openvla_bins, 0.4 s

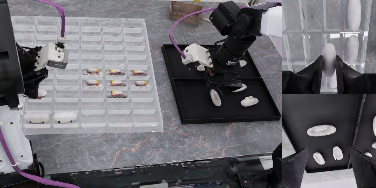R 229 -38 894, -27 54 80, -9 -84 54, 76. L -266 -10 783, 41 52 75, 10 79 -60, 22. Camera 713, 16 -62 -77

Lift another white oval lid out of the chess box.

127 133 134 131 128 123 222 128 128 128 128 127 128 0
